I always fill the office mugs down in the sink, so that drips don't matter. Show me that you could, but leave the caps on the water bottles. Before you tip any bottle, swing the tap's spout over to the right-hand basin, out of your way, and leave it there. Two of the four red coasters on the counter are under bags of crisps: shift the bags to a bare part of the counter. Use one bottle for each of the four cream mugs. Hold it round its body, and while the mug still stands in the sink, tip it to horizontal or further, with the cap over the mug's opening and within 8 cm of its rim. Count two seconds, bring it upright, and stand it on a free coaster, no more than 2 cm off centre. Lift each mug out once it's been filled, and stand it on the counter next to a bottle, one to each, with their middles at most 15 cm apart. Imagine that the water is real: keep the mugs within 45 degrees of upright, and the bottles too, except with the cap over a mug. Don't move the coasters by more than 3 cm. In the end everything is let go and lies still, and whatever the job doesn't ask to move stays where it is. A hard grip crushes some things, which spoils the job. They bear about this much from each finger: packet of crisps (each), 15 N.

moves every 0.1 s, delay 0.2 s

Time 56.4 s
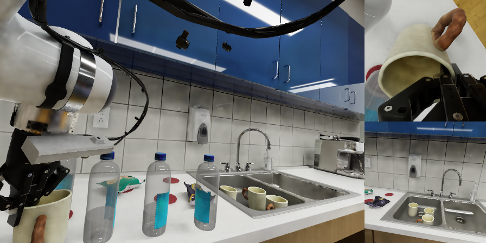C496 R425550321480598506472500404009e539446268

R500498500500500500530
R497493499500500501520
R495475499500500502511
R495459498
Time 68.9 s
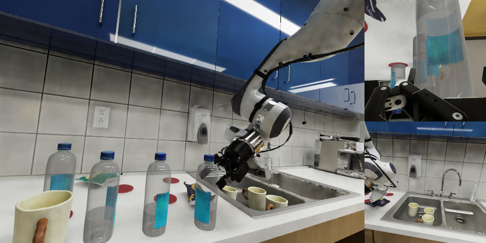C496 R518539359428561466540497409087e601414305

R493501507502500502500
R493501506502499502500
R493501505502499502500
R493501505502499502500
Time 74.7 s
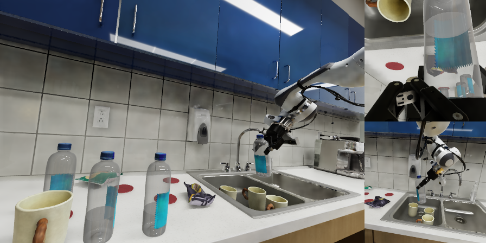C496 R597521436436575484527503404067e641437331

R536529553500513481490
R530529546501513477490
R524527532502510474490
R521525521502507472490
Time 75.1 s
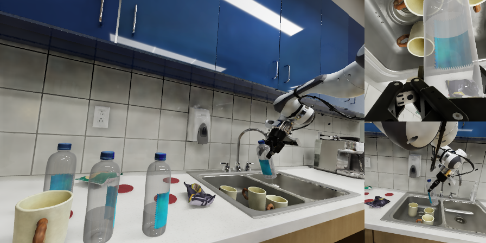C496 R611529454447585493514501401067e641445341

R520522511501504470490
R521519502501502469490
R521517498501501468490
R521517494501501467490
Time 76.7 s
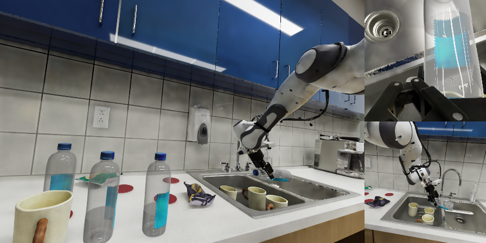C496 R627558463560580506508502400067e608448355

R511505498499502486490
R510499499499501490490
R510496499499501493490
R510495497499501494490
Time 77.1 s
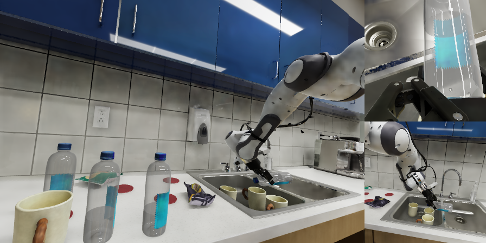C496 R627563462572570506508501400067e602453358

R509495496499501495490
R508496495498501495490
R506497496499501496490
R503499497
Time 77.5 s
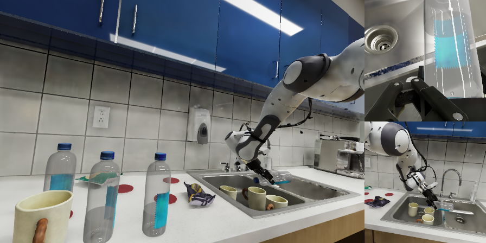C496 R629562462573568506508501400067e602454359

hold
hold
hold
hold
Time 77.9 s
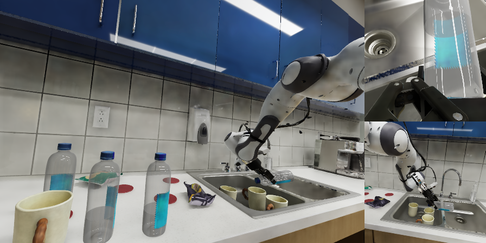C496 R629562462575566505507500400067e601454359

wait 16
R499496500499500505490
R498491500499500510490
R497483500498500518490
R495474499497499525490
R494466497497499530490
R493462495497498532490
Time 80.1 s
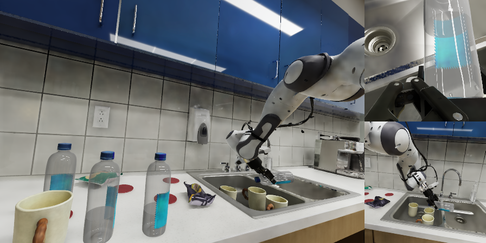C496 R630561462570571504506501400067e604453358

R490463492497498533490
R486466490498497533490
R483469490498497533490
R480471491498497532490
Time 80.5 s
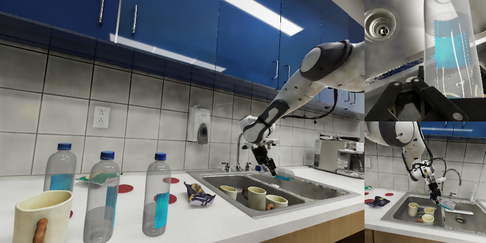C496 R629551464545589502504500400067e613446353

R479473492499497532490
R478473494499497532490
R477474495499497533490
R477474496499497533490
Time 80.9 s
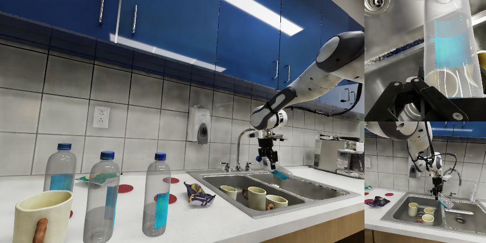C496 R626543462515599500504499400067e621442348

R475475496498497533490
R474477498499497533490
R461480500499497533490
R449482501499497532490
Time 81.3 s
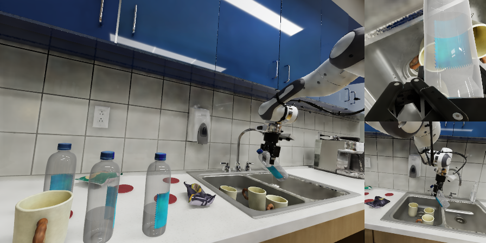C496 R621537460485599499504499400067e628441345

R431485500500497527490
R417486500500497522490
R408486497500497518490
R405487495500498515490
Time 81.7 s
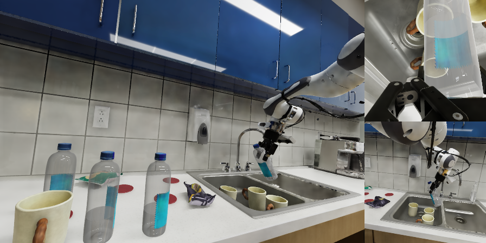C496 R608533460459591497504499400067e632443344

R406489494501500513490
R408491494501501512490
R410492493501502511490
R412491493500502510490
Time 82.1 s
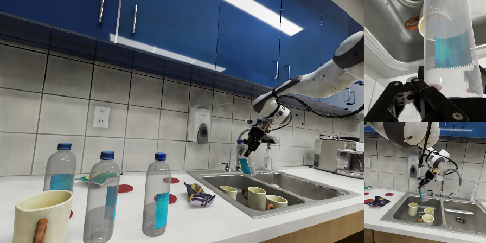C496 R580529458447584495508499400067e629444346

R412491493500502510490
R412490494500503511490
R412491495500503511490
R412492496500503512490
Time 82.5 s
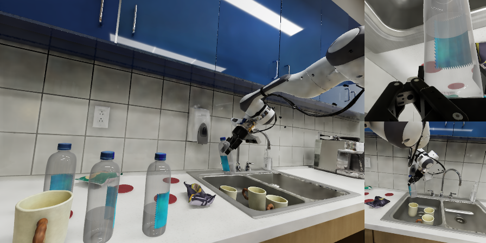C496 R554527456439579494509499400067e624443348

R412492496500502512490
R412492497499502512490
R411491498499503512490
R411490500499503512490
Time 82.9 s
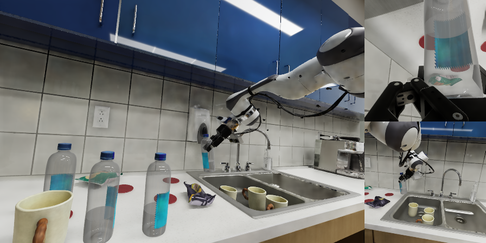C496 R528525453432573494509500400067e617445351

R412491502499503512490
R414492503499503512490
R430504505499503511490
R445516507499502510490
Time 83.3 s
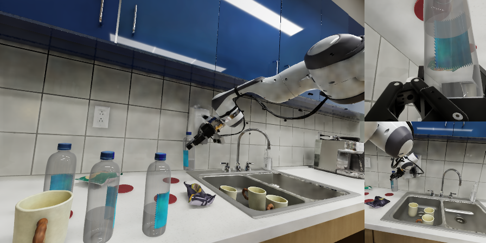C496 R502524450427567493509500400067e609449355

R466523508499502508490
R481527510499503506490
R491524511501502505490
R495521510502501503490
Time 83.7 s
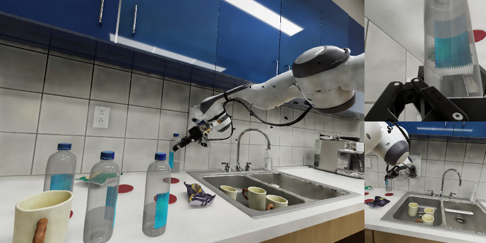C496 R486529449422563493508498400067e602456360

R496512508502501503490
R495505507502501502490
R495501507503501501490
R495499506503501501490
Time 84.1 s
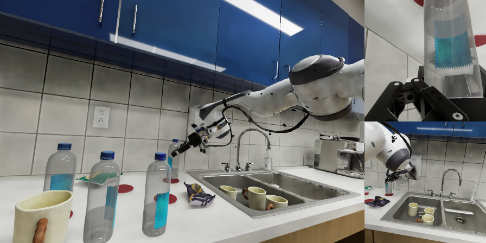C496 R486535450421561493507497400067e602460362

R495499505503500501490
R496499505
R497500504
R498500503
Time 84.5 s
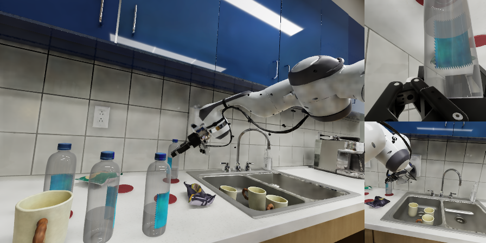C496 R485535451421561493507498400067e602461362

R499500502
hold
hold
hold
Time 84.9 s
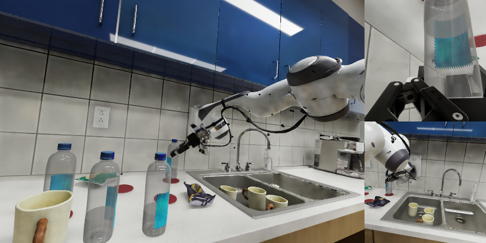C496 R484535452420560494507500400067e601461362

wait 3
R502504499
R504508499
R503510498
R502512498
R501511497
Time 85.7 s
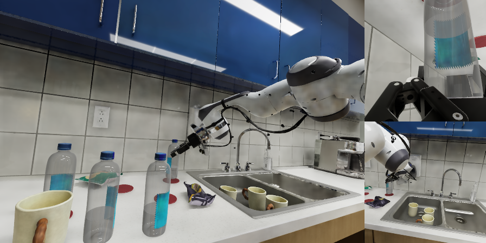C496 R485536452420560495507500400067e601461362

R500509497
R499507498
R499505498
R499503499500501500520
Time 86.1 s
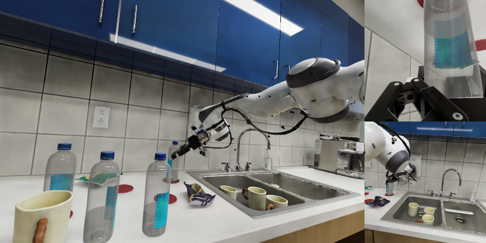C496 R486538452421560494507500400067e601462363

R499503499500501500520
R499502498500500500520
R500503498500500500513
R500503498
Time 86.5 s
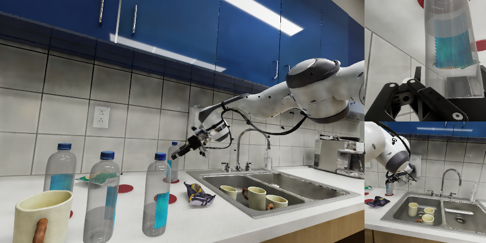C496 R485539452420560495507500400079e601463363

R500503498
R500503498
R500503498
R500502498
hold
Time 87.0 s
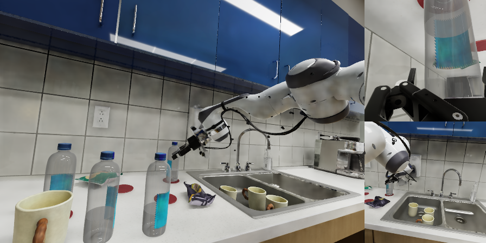C496 R485539452420560495506500400087e601463363

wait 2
R511492501
R521484501
R540472502
R556463501
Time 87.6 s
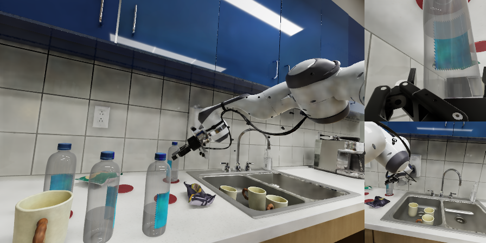C496 R486539452420560495506500400087e602462362

R572469499499501495500
R582479497499502492500
R584497496498503488500
R584511495498504486500
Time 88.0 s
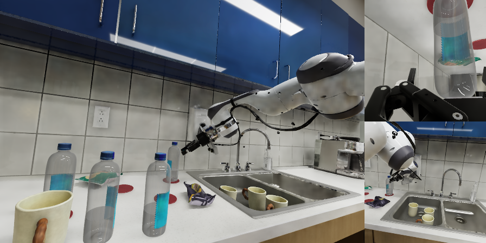C496 R500532457420560499503502400087e609458360

R583520496497504484500
R584524497497505482500
R584524499497505481492
R585522500497505481492
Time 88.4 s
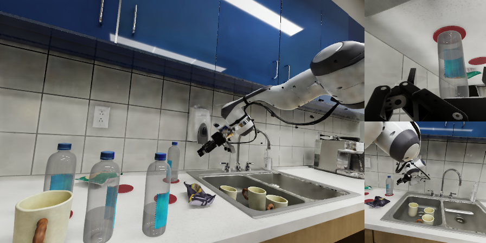C496 R524535460427568503497501400087e617451355

R585521500496506481490
R585520501496506482500
R584519501495507482491
R584519501494507482500
